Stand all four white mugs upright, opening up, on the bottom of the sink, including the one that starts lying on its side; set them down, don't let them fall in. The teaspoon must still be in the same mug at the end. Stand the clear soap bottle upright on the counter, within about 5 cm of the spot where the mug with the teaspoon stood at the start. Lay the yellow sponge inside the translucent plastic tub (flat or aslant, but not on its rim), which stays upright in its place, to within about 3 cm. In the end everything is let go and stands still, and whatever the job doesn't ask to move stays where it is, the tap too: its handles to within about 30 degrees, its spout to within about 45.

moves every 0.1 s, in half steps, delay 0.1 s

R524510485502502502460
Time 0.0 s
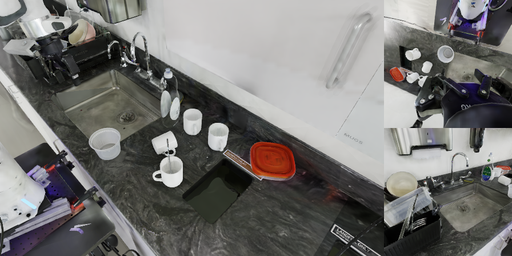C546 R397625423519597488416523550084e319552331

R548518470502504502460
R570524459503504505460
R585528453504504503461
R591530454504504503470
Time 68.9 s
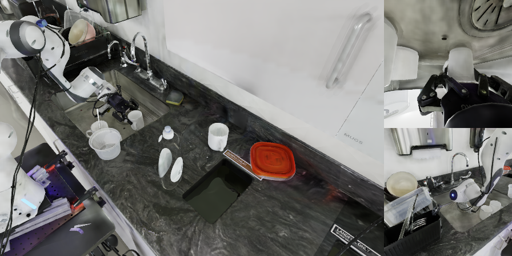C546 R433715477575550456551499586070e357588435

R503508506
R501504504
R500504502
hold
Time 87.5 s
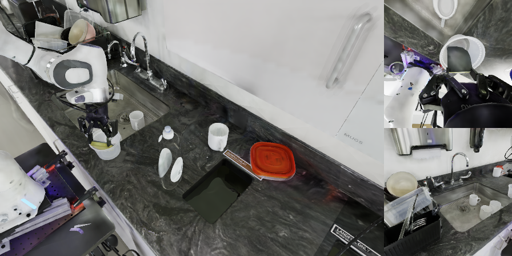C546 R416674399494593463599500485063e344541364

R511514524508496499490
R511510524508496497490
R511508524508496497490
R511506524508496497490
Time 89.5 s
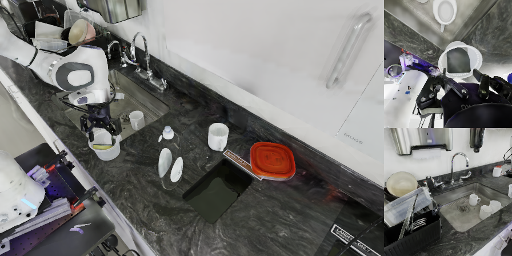C546 R418676402495594466599500487078e345541364

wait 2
R499454506
R500410512
R514390516500498500460
R524384519500492498460
R544418516498486498460
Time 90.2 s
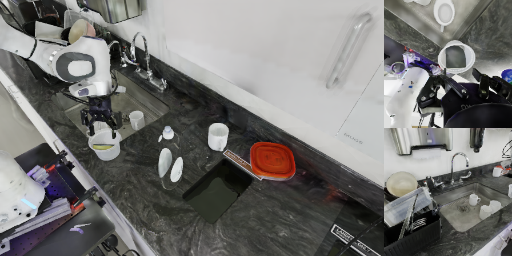C546 R421664404495594465599501488065e344541363

R563452513496480499467
R580480507492476501477
R593498503488474500486
R602506504488474500500
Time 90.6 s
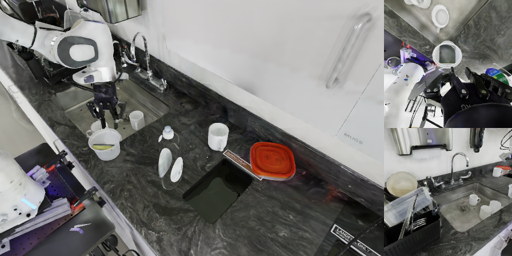C546 R430658406500594465600500499032e346541364

R608510507488474500500
R612510509490472499500
R613508514490472499500
R615508516490472497500
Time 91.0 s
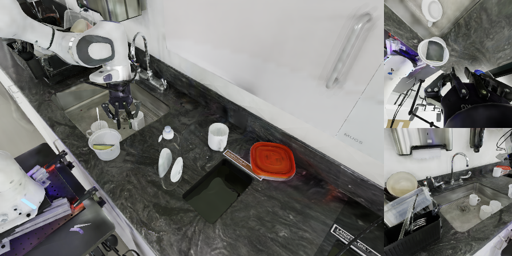C546 R442658407503592461599501510032e355541368

R615506518492472497500
R615504518493470495500
R615504518493470495500
R615502518493470495500
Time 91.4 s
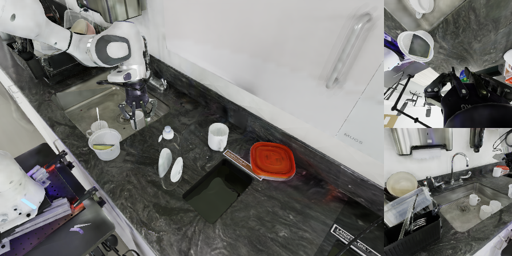C546 R459659408510590458597502525032e366544374

R614502520493470495500
R614502520493470493500
R614504520495470493500
R614504520495470493500
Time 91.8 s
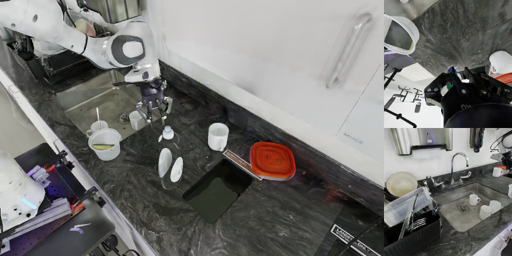C546 R474659410517588456592502538032e374547377

R614502520495470493500
R614500522493470493500
R616500524493470493500
R614500526495470493500
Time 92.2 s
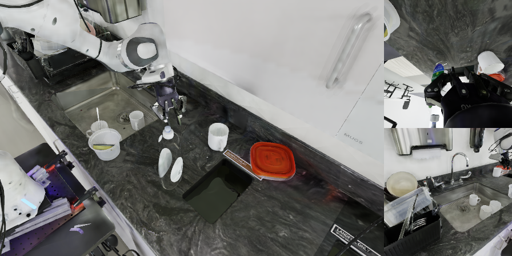C546 R489659411524587456586502551032e382551380

R616500526495470491500
R610500523495470491500
R598500522495474491500
R584500520497478494500
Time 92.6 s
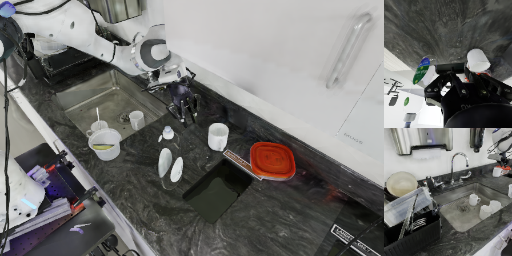C546 R503660413531585457579502561032e389555382

R560498518499484494500
R550500517499486494500
R544502514499486494500
R541502512499486494500
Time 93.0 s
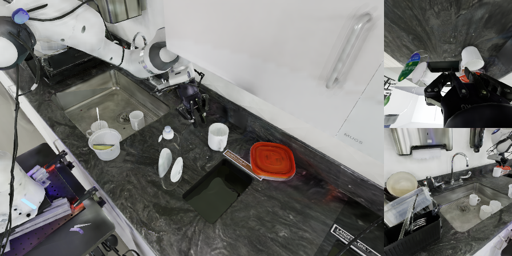C546 R510661414534584458576502566032e394559384

R537504511501488494500
R535502511501490494500
R533502511501490494500
R533502511501490494500
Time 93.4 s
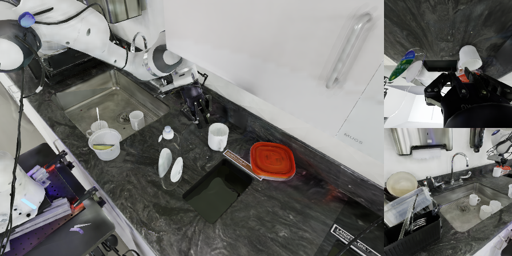C546 R514662414536584459573502568032e396560384

R531502510501490494500
R525500511501492494500
R521496511501492494500
R514494512501494496500
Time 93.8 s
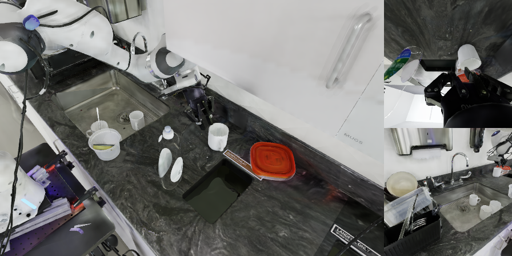C546 R516663414537584459572502569032e397561384

R513492512501494496500
R511492512501494496500
R511494510501496496500
R509496509
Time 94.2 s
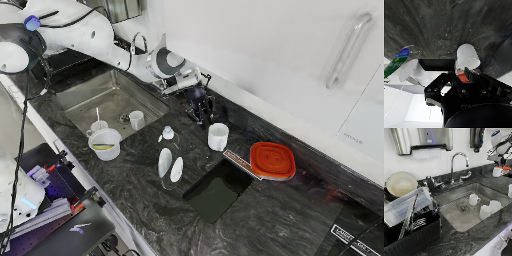C546 R517663415538583460571501570032e397562384

R505498507
R501500506
R499500504
hold
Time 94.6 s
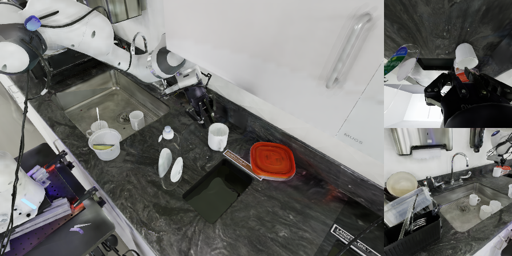C546 R518662415539583460570501571032e397562385

hold
hold
hold
hold
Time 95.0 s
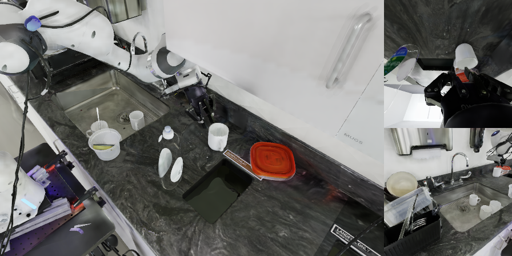C546 R518662415539583460570501571032e398562384

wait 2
R507522491
R515546482
R519560478
R519568476
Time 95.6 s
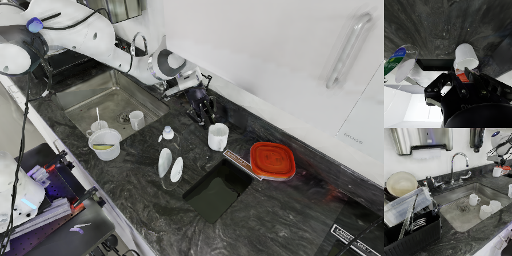C546 R519665414539583461571500571032e399563384

R519560478
R519548482
R516532488
R513520492
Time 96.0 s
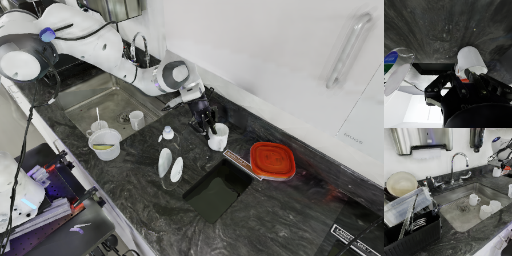C546 R521675411538584461571501571032e403567384

R511510495
R509502495
R506500497
R505498495
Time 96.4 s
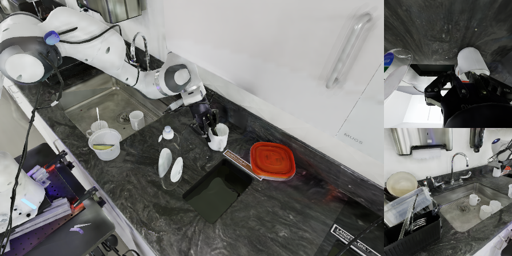C546 R522677411539584461571501571032e404568385

R505498495498500498468
R505498495498500498468
R503500496498500498471
R500500500498500500481
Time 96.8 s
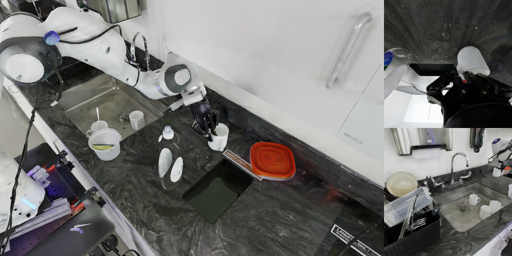C546 R523676410539583461571500571009e404568385

R498500502498500500491
R498502502500500500492
R498502502500500500492
R498502502500500500492
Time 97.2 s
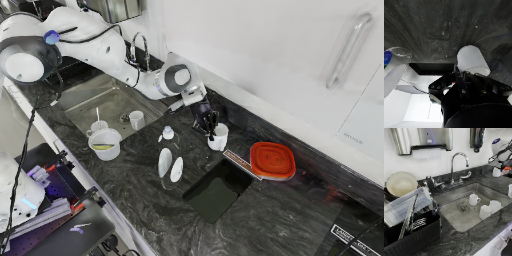C546 R523676410540583460570500571008e404568385

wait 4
R498486502
R498468502
R489456507500498500492
R480446513500496500492
R481446509
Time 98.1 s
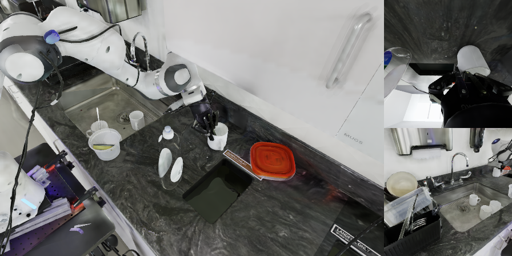C546 R522676412540583461570500571008e403568385

R481450503
R480458495
R481464489
R482468487
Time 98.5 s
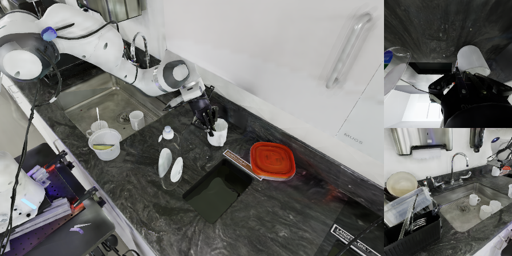C546 R522673414542582461569499572008e402566386

R484472488
R487478490
R491488495
R496498497
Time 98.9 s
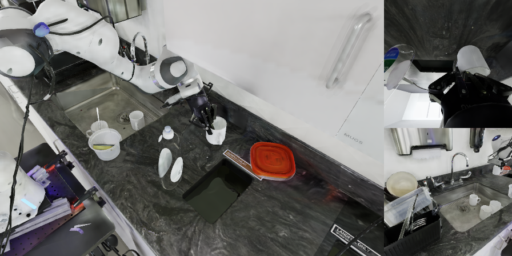C546 R520669412541582461569500572008e400564384

R500506500
R504508503
R504506503
R506504503
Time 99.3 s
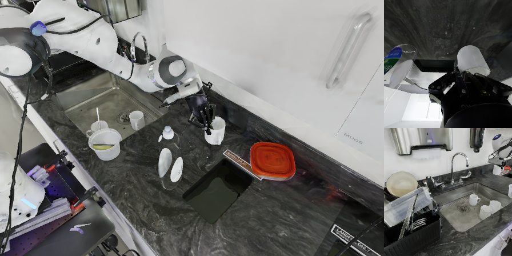C546 R519669412540583461569500572008e399563384

R508504503
R508504503
R508504503
R508504503
R508504503
R508502503
R508502503
R506500503
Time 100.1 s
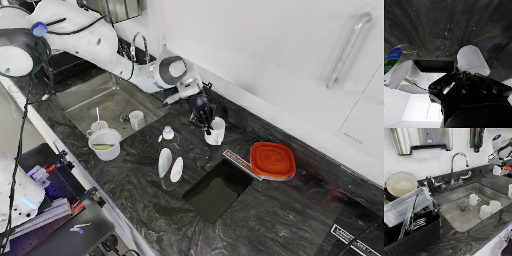C546 R520669412540583461569500572008e400564384

R504500503
hold
hold
hold
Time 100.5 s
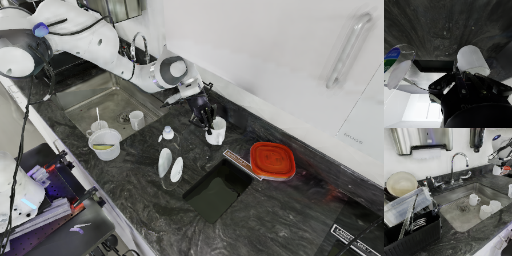C546 R520669412540583461569500572008e400564384

hold
R475496517500492500492
R451490536500486500492
R431486547500480500492
R414484553500478500492
R406478550500474498492
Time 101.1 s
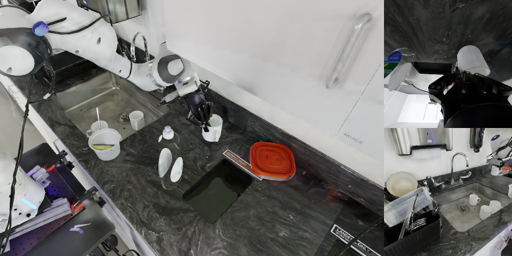C546 R515670419541584464565501576008e398562385

R403478547499474496492
R401480543499472496492
R401482543499474496492
R401484543499474494492
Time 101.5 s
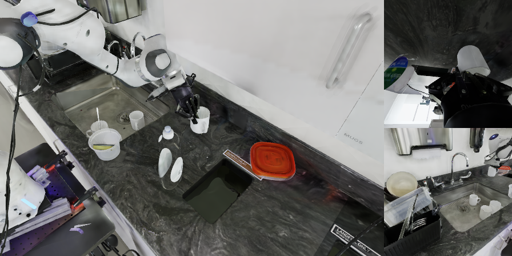C546 R503669429544584469555502583008e392558385

R401484543501474494492
R401486543501476494492
R403486543503476494492
R403488543503478494492
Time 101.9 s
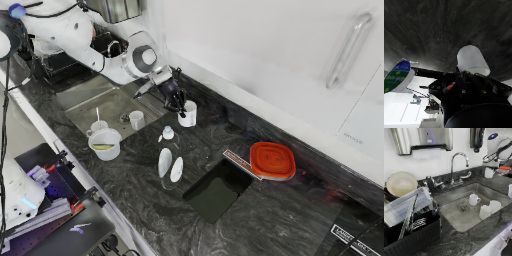C546 R491669438548584475544502590008e386554385

R405488544503478494492
R405490544503478494492
R407492546503476492492
R407494546503476492492
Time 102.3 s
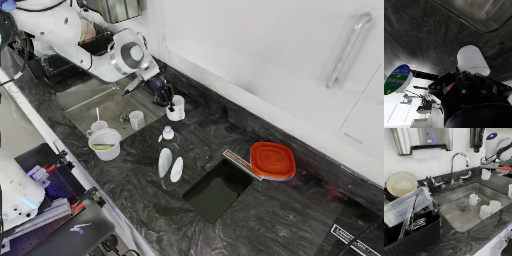C546 R479669447550584480533502594008e380551385

R407494546503476494492
R407498546503476494492
R409498546503476494492
R411500544503478494492
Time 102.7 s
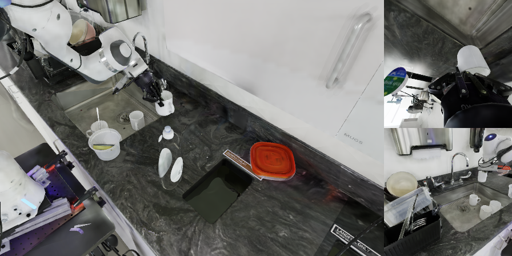C546 R467670457552584486522502598008e376550386

R411504544505478495492
R413508545505478495492
R415510545505476495492
R415514545505476495492
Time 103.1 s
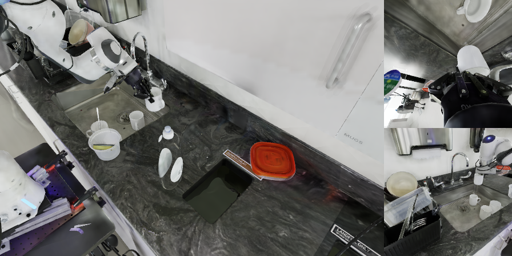C546 R455673465554584493510502599008e374549387

R415516547505476495492
R415520547505478497492
R417524549505478497492
R418530551504478499492
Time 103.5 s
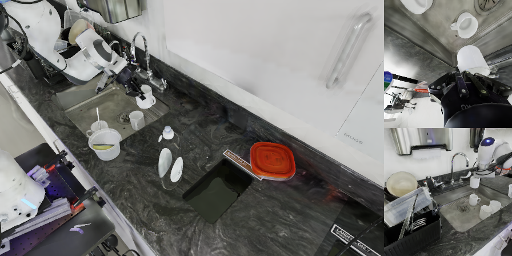C546 R444675474555583499499502600008e372550389

R420534552504478499492
R420540554504476499492
R422542554504476499492
R422542556506476501492
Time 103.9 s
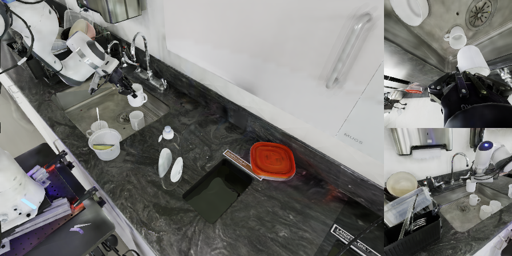C546 R433680482555583505487502599008e372551393

R423542558506478501492
R427540563506478501492
R427540565506478499492
R426542567506476499492
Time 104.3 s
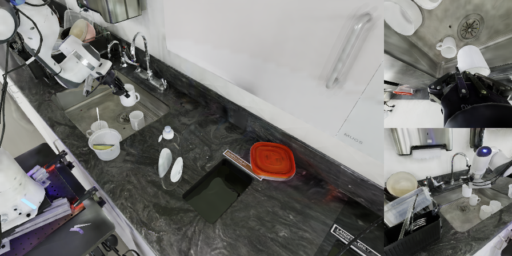C546 R422685490554583511476502597008e373553397

R424544566506476501492
R424546566504478501492
R426548567504478501492e497532550
R426548567504478501492
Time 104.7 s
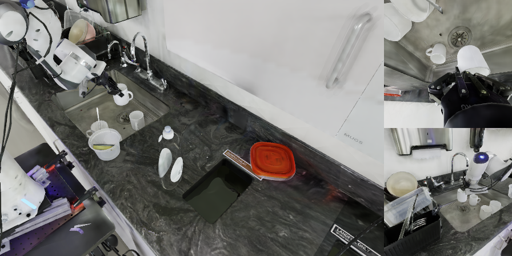C546 R413690498553583517467502594008e373557402

R429550565506478501492
R433554563506478501492
R440556556506480501492
R458546543504484501492
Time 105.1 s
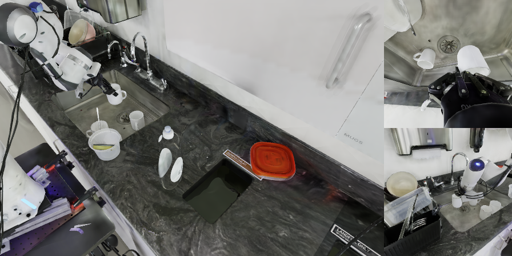C546 R401698508551583523456502590008e373562410

R467548534504488501492
R474548527504490501492
R479544521506492501492
R484544514506494501492
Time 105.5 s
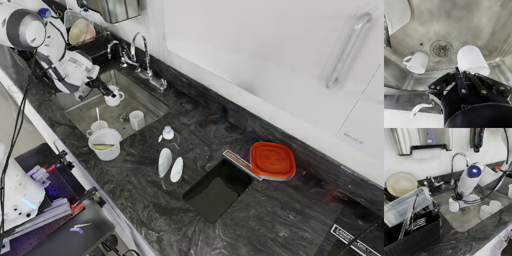C546 R397704512549583525451502587008e374567415

R487538508506496501492
R489534505
R492528503
R492520503
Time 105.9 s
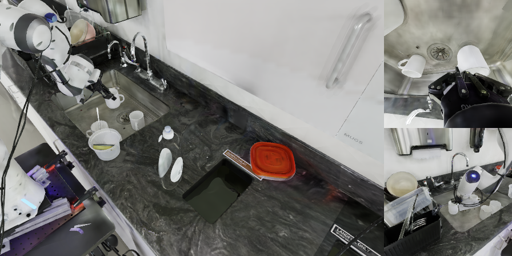C546 R397709513549583526451502587008e375570418

R490518503
R490518503
R490522501
R490520501
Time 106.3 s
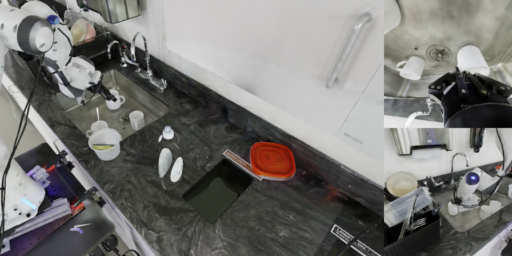C546 R397711513549583526451502587008e376572419

R490516499
R490510501
R490506501
R490504501
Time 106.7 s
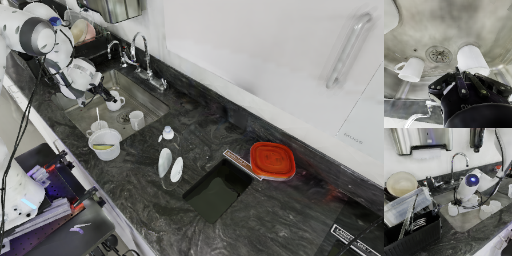C546 R397712513549583526451502587008e376573420

R488504498
R490504497
R493502495
R493502493
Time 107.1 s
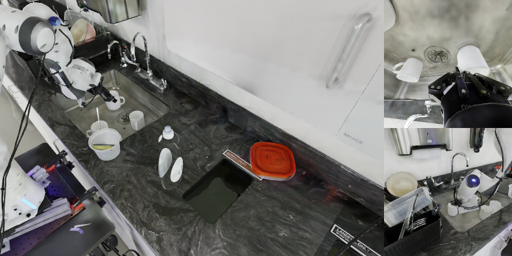C546 R396713514549582528450500587008e375573420

R495502493
R495502491
R495502491
R495502491
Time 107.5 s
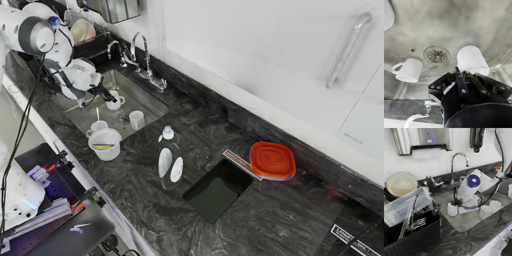C546 R396713514549583529450500587008e375573420

R495502491
R495502491
R495502491
R497502494
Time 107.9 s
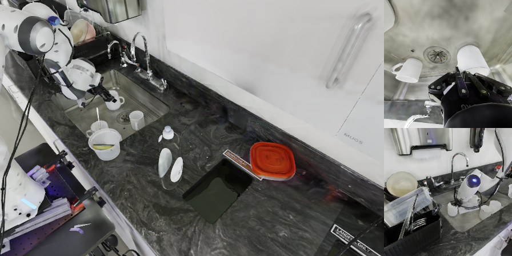C546 R396713514549583529450499587008e375573420

R499502494
R501502496
R503502496
hold
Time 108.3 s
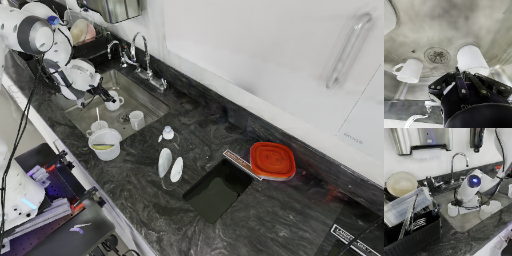C546 R395713513548583529450499586008e375572420

hold
R502502498498500500524
R502502498498500500524
R502502498498500500523
R504498503498500500513
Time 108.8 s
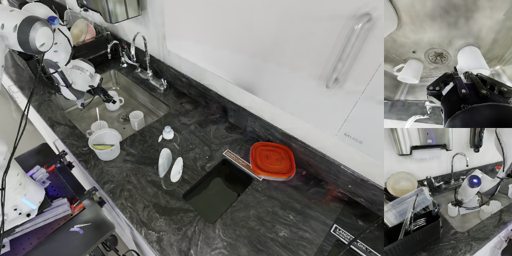C546 R395713512548583528450500586027e375572420

R505494507500500500505
R505494509
R505494509
R505494507
R505496507
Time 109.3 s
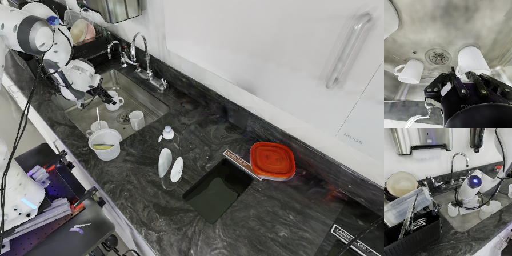C546 R395713512548583528450500586032e375572420

R503498505
hold
hold
R491460495
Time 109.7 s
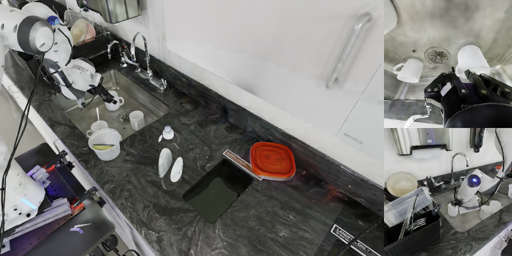C546 R396713513548583528450500586032e375572419

R481420489
R489398476492500513540
R501390460484500526540
R518398446479498535540
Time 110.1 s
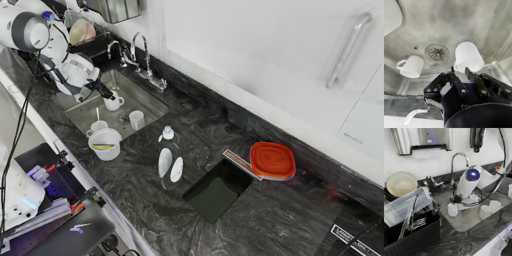C546 R394702513544587524451500587045e375567414

R529410439476498541540
R524430443479496537530
R513446449481496534521
R499472460487496520512
